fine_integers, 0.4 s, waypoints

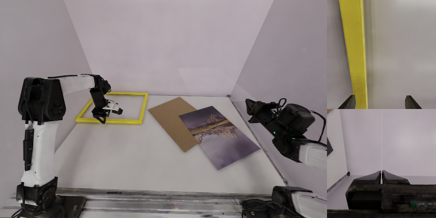R 360 -382 260, 99 12 -3, 3 -1 100, 1. L 418 358 65, -9 1 -100, -100 -3 9, 59. Camera -89 6 590, 76 0 -66, 2 -100 1
35958,-38247,25967,11751,13119,12885,142,41779,35774,6477,22126,-21541,-1074,5934

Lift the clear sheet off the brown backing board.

35958,-38247,25954,11771,13104,12892,0,42222,34549,9881,22265,-22051,-237,6036
